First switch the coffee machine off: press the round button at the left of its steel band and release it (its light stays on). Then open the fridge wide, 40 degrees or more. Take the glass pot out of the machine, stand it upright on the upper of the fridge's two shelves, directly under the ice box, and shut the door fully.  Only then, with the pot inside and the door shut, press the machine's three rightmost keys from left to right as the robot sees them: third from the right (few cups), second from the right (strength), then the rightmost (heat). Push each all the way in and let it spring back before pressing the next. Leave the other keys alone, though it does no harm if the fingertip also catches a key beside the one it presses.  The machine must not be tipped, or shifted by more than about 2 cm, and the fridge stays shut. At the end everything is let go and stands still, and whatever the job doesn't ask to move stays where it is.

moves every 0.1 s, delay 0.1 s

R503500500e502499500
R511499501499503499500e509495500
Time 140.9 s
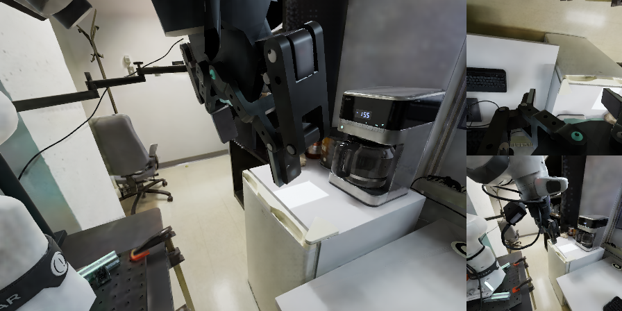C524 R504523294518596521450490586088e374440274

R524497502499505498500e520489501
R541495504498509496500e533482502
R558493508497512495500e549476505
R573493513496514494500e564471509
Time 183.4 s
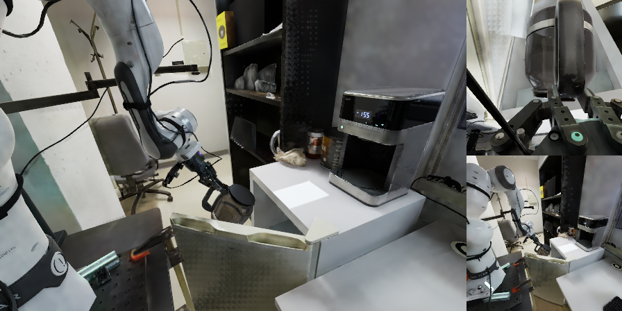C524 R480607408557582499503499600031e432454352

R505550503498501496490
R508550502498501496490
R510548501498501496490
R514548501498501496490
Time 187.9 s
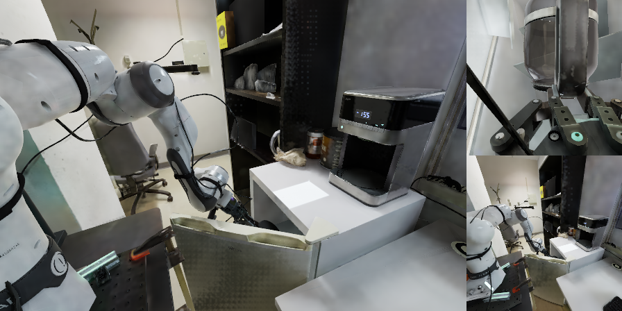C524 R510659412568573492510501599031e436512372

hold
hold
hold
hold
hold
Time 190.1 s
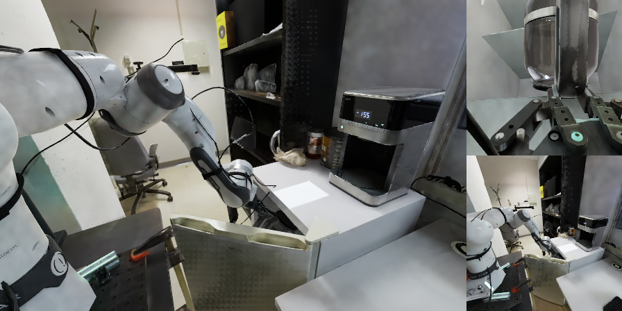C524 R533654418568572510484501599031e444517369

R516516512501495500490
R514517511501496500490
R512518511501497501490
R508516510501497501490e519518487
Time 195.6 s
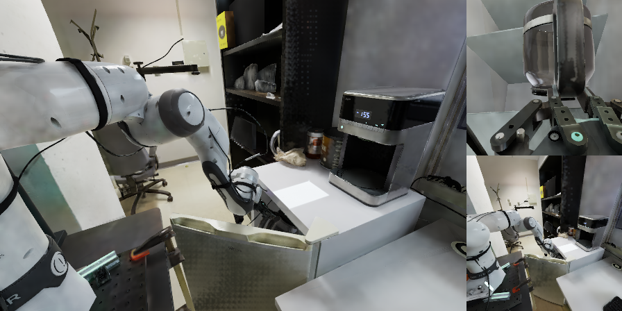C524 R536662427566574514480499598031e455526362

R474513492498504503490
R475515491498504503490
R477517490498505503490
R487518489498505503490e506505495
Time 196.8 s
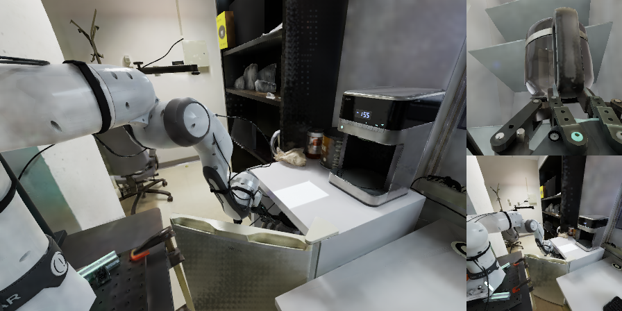C524 R535667424564577510486499599031e459529359

R506521495499502503490
R505521495499502504490
R504520495498502504490
R504521495498502504490
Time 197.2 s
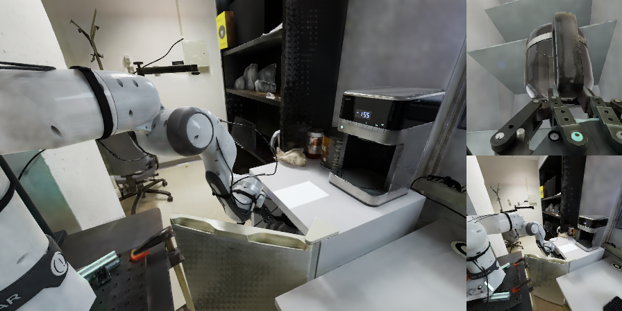C524 R538669424562578509487499599031e461533356

R504521494498502504490
R503521494498502504490
R501520494498502505490
R500518493499502504490
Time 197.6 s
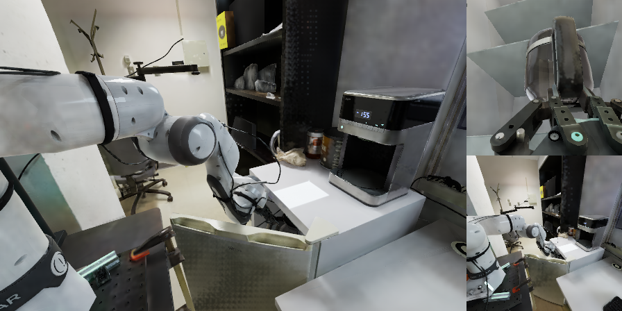C524 R539670425561579509487499599031e462536354

R499516493499502503490
R499515493499502502490
R498514493499502502490
R498513494498502502490
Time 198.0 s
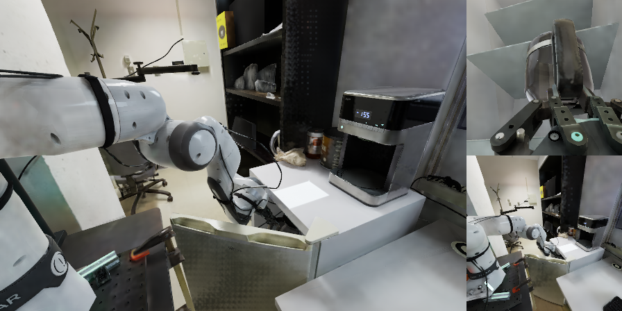C524 R540672425560580509488499599031e462538352

R499512494
R500509495
R501505496
R501501498
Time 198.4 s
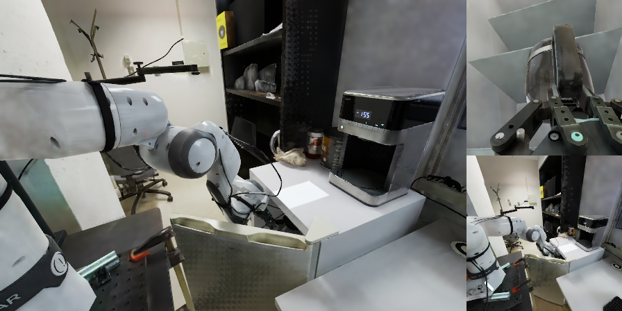C524 R539675423559581507489500599031e462541351

hold
R500497502
R500497502
R500497502
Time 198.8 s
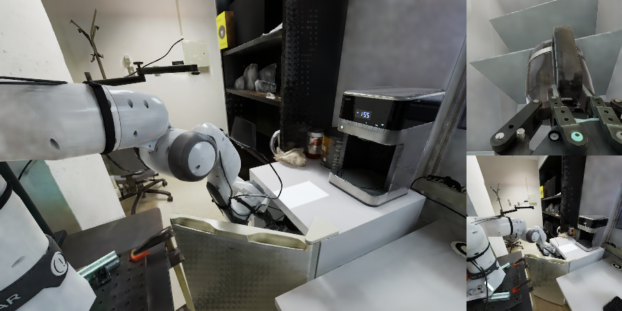C524 R539676422559581506489500599031e462542350

R500497502
R500497502
R500497502
R499497502
R499497502
R499497501
R499498501
R499498501
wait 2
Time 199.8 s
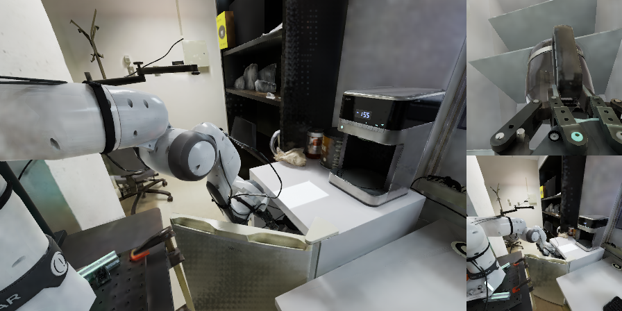C524 R539675423559581506489500599031e462542351

R500500498
R500500497
R500500497
R500500497500500500518
R500501498500500500518
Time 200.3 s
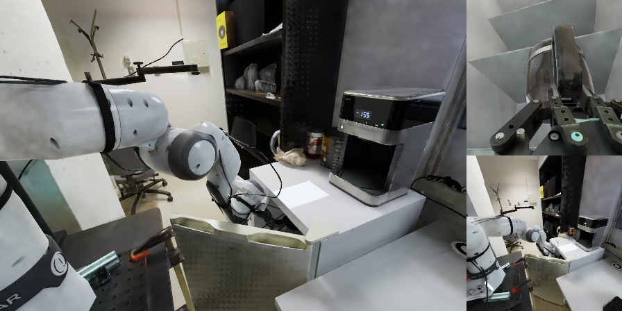C524 R539675423559581506489500599031e462541351

R500501498500500500518
R499502498500500500512
R498503498
R498504498
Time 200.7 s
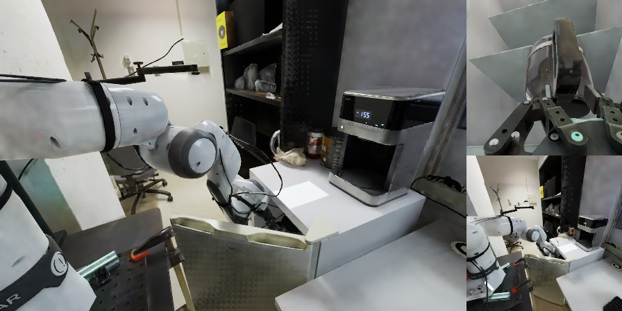C524 R540674423559581506489500599049e463540351

R498503499
R499502501
hold
hold
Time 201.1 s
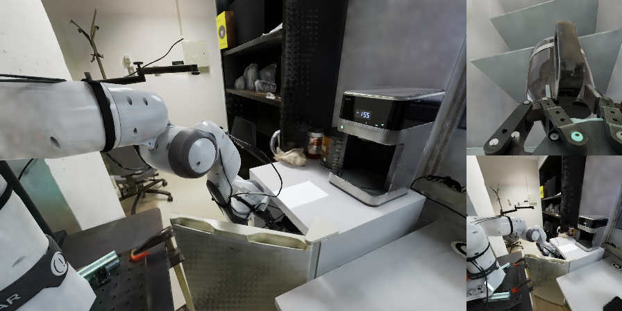C524 R539674423559581506489501599049e462540351

hold
hold
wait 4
R498498500
R495496500500500501500
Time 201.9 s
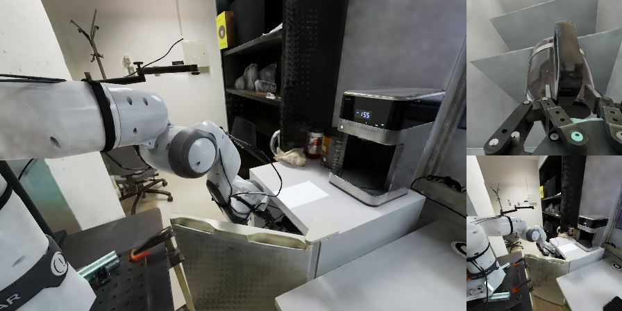C524 R539674423559581506489500599049e462540351

R488490499499501503500
R482484498497502505500
R476477496496503506500
R471470495495504508500
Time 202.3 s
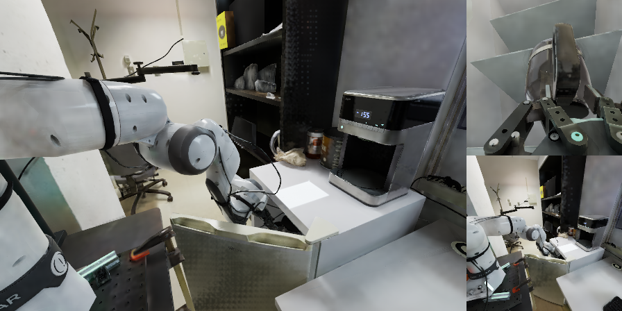C524 R537673423558581506490500599049e462538353

R464464491493506509494
R459460488492507511494
R451454484491507513483
R445449482490507515489
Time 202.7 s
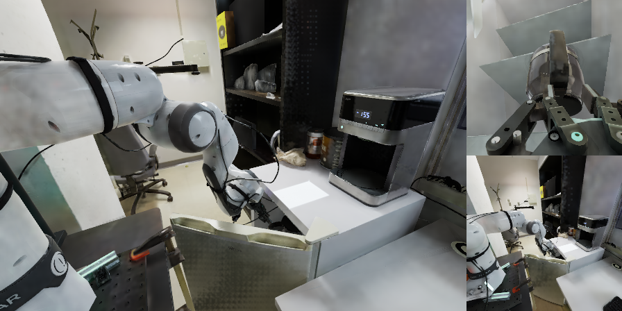C524 R531666425553585502494502600042e463525356

R441443477490507517477
R439439474490506519487
R453451474492504515475
R455449469493503515485e507428485
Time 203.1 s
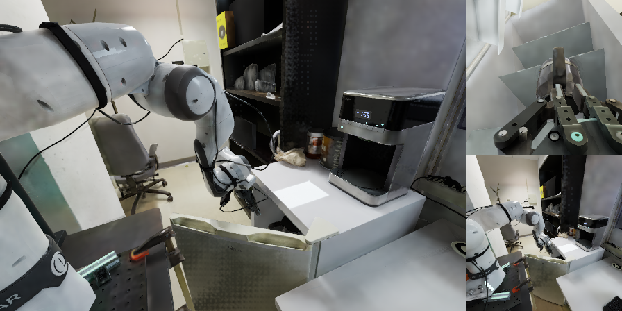C524 R517654423542590493501507600020e464507358

R455447464493503517488
R454443455493502518490
R456437450493500519495
R468449458495499514495
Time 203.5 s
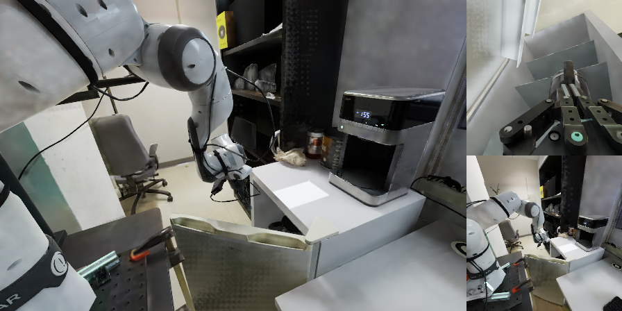C524 R507642417529595488504511599003e467491354

R472450451495497512500
R473451445494496512500
R473450437493494511500
R475447432493493510500e490435459
